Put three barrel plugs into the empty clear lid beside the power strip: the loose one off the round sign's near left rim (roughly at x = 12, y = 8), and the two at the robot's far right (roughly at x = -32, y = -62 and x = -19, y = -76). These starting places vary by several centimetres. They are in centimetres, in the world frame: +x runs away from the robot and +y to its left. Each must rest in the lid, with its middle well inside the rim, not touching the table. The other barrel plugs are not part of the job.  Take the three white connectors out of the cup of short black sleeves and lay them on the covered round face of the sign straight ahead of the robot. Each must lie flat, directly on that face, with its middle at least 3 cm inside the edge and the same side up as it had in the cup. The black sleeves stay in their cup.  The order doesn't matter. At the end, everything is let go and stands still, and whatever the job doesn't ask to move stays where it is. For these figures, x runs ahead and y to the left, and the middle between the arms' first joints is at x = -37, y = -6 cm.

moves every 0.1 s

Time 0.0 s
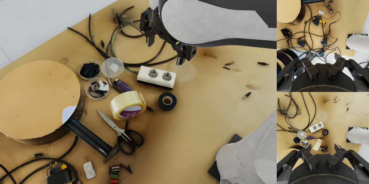C562 R516612337501600502576501435085e605528258 L413612220500600500575500433085e502529142

R511506505
R522511510500502500500
R530515514500505500500
R529514514500507500500
R528514514500507500460
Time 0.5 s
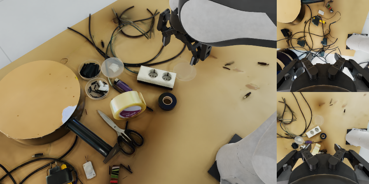C562 R528618342502600501570500429083e607530254 L413612220500600500575500433085e502529142

R528514514501507501460
R529515513501507501460
R529515513500508500460
R529515514500508500464
R528514515500507500474
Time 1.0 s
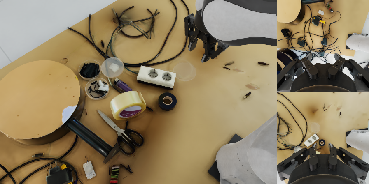C562 R543626348501600501559501419038e606532250 L413612220500600500575500433085e502529142

R528515514500507500483
R528515514500508500493
R528515514500508500500
R528515514500507500500
R529515515500507500500
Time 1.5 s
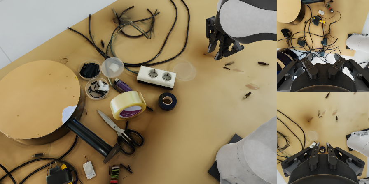C562 R558633354501600501546500411026e602530250 L413612220500600500575500433085e502529142

R529515515500507500500
R529515514500507499500
R528515514500508500500
R528515514500508500500
R529515515500507500500
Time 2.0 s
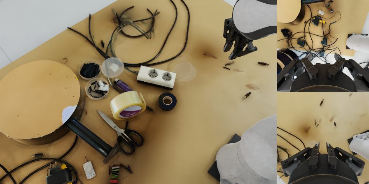C562 R573641360501600500533500406026e597527255 L413612220500600500575500433085e502529142

R529514515500507499500
R529514515500508500500
R529515514500508500500
R529515514500507500500
R529515515500507499500
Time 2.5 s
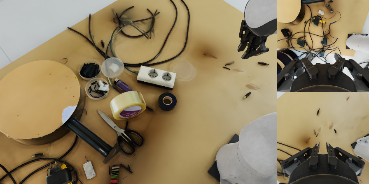C562 R589648367501600500518500402026e593523266 L413612220500600500575500433085e502529142

R529515515500507500500
R529515515500507500500
R529514514500508500500
R528514515500508500500
R528515515500508500500
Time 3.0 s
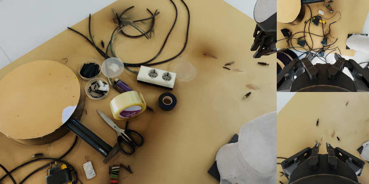C562 R604656373501600500503500400026e591522281 L413612220500600500575500433085e502529142

R528516515500507500500
R528515515500507500500
R527516514500508501500
R526517514500507501500
R515512509500504500500
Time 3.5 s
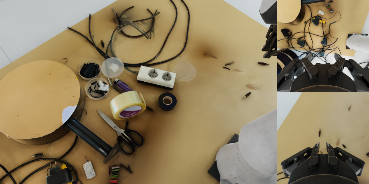C562 R619664379501600500490500401026e588523298 L413612220500600500575500433085e502529142

R510512508500504500500
R509512506500504500500
R514515507500504500500
R510511506
R503508504500502501500
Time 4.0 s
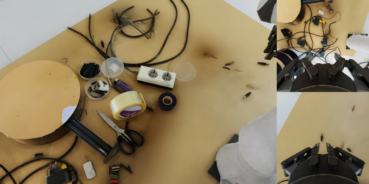C562 R623670381500600500484500401026e585526309 L413612220500600500575500433085e502529142

R502509501
R502510501
R502509502500501499500
R501507503
R501508502500501500500
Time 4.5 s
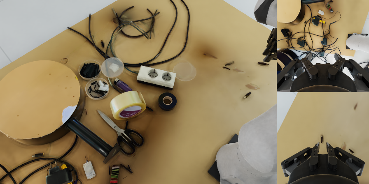C562 R624674381501600500482500402026e584527313 L413612220500600500575500433085e502529142

R501508502
R502506501
R501502501
hold
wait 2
R502503501500502500500
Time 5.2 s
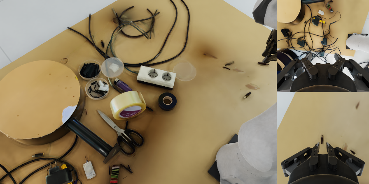C562 R624676382500600500481500402026e583528316 L413612220500600500575500433085e502529142

R504505501
R504506501
R503506501500501500500
R503505501
R504505501500501500500
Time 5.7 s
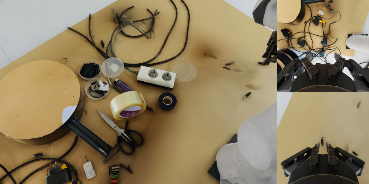C562 R626678382500600500478500402026e583530319 L413612220500600500575500433085e502529142

R503506501
R502507502
R502506501
R502506501
R501506501
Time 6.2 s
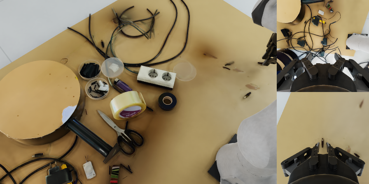C562 R627681382500600500478500402026e583531321 L413612220500600500575500433085e502529142

R501507501
R501506501
R500503501
R500503500
R500503500
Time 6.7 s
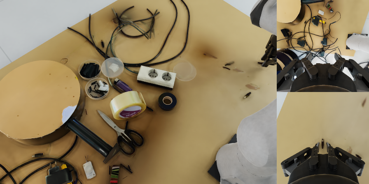C562 R627683382500600500478500402026e583532323 L413612220500600500575500433085e502529142

R500503500
R501503501
R501503501
R501503500
R500503500
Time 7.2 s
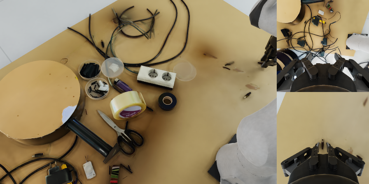C562 R627684382500600499478500402026e583533324 L413612220500600500575500433085e502529142

R500503500
R501503500
R501503501
R500503501
R500503501
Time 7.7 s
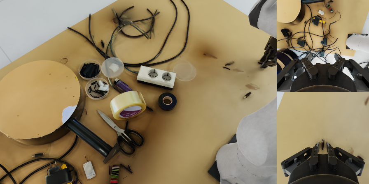C562 R627685382500600500478500402026e584534325 L413612220500600500575500433085e502529142

R500504500
R500504500
R500500500
hold
R500499500
hold
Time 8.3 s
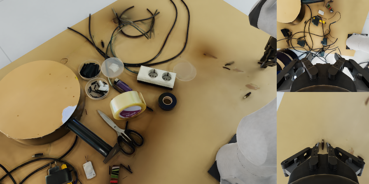C562 R627685382500600500478500402026e584534325 L413612220500600500575500433085e502529142

hold
hold
R500498499
R500498499500500500474
R500499500500500500474
R500500499500500500478
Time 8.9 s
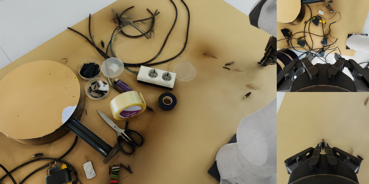C562 R627684382500600500478500402010e583533324 L413612220500600500575500433085e502529142

R500500499500500500487
R500500499500500500492
R500500499500500500492
R500500499500500500492
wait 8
R499488500
R498475500
R489469499500499501492
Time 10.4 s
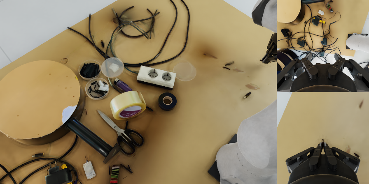C562 R626678382500600500479500402008e583530319 L413612220500600500575500433085e502529142

R482472496
R474483494500498500492
R470488493
R468494493500499499492
R470496494500498499492
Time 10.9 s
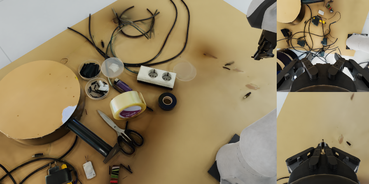C562 R612671379500600500482500402008e584524305 L413612220500600500575500433085e502529142

R469498494
R468499494500499500492
R468500494500498500492
R468500495
R469499495501499500492
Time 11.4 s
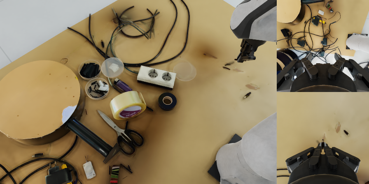C562 R595671376500600500485500401008e583523300 L413612220500600500575500433085e502529142

R468498494501498500492
R467499494
R468499494500499500492
R468500495500498500492
R468499494
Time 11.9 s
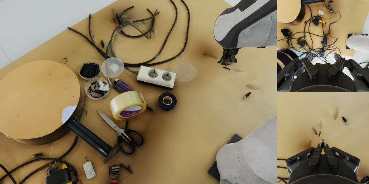C562 R578670373500600500489500401008e582522297 L413612220500600500575500433085e502529142

R468499494500499500492
R467499494500498500492
R467499495
R467500495500499500492
R468500494
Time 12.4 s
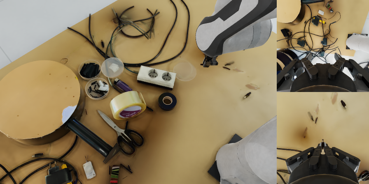C562 R561670371500600500493500400008e579522296 L413612220500600500575500433085e502529142

R468501494500499500492
R481501497
R484503499
R485503500500499500492
R480504498
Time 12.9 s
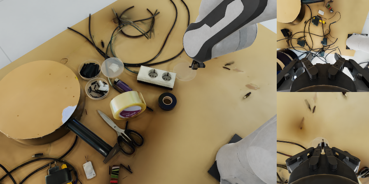C562 R550671369500600500495500400008e576522297 L413612220500600500575500433085e502529142

R484503499
R492505501
R494506501
R493508500
R493507500
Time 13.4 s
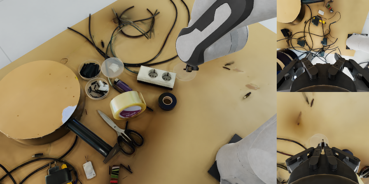C562 R546674368500600500495500400008e572523300 L413612220500600500575500433085e502529142

R494506501
R494506501500499500492
R494505501
R496503502
R498501502
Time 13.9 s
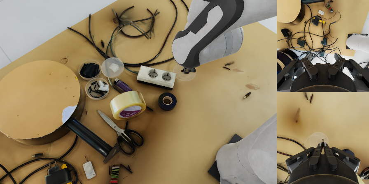C562 R545676368501600500496500400008e570524303 L413612220500600500575500433085e502529142

R499500502
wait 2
R500505501
R501510501
R500509501
R499507501
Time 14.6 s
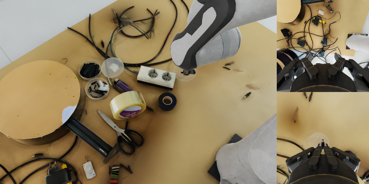C562 R545679368501600500496500400008e567525305 L413612220500600500575500433085e502529142

R499505501
R500508501
R500508501
R499507501
R499506501
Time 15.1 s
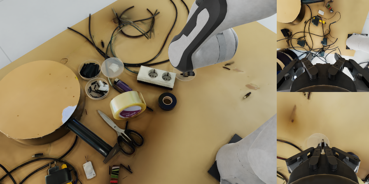C562 R545682368501600500496500400008e565527308 L413612220500600500575500433085e502529142

R499505501
R499502501500500501514
R499500501500500501510
R499500501501500500509
hold
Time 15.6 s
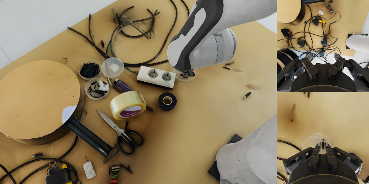C562 R545683368500600500496500400018e564527309 L413612220500600500575500433085e502529142

hold
hold
hold
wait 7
R503488499499499501500
R505476498499498501500
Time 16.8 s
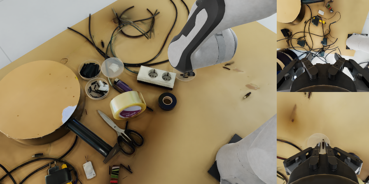C562 R545681368500600500497500400018e566526307 L413612220500600500575500433085e502529142

R515471494498494502500
R524478491498490502500
R532490489498488503508
R532494491498488503508
R531496489497489503506
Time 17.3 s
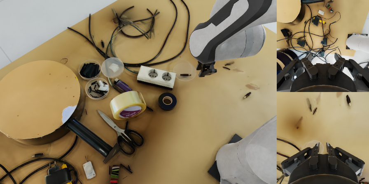C562 R559673364496600496516497401025e579522296 L413612220500600500575500433085e502529142

R531497490497489503500
R532498490498489503500
R532498490498489503500
R531499489497488503500
R531499490497488503500
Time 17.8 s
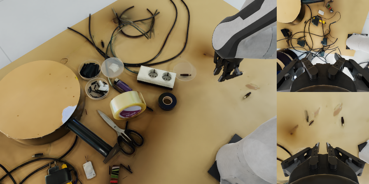C562 R575673358493599490537494407026e586521291 L413612220500600500575500433085e502529142

R531499490497489503500
R531498490497489502500
R531498489497489502500
R531498491497489502500
R518499494498493502500
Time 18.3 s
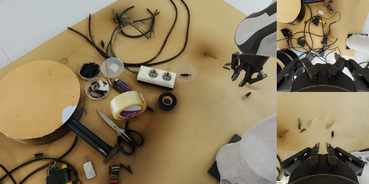C562 R591673353491598484554491417026e590522288 L413612220500600500575500433085e502529142

R515499496498494501500
R514500495498493501500
R519500494498494501500
R514500496499496501500
R508501496499497500500
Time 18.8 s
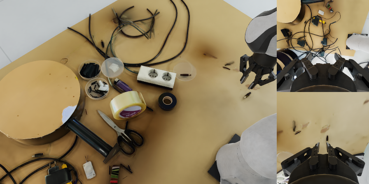C562 R598673350492598481562490422026e591522288 L413612220500600500575500433085e502529142

R507502497
R509503497499498500500
R508502497
R506502497499498500500
R506502497499497501500
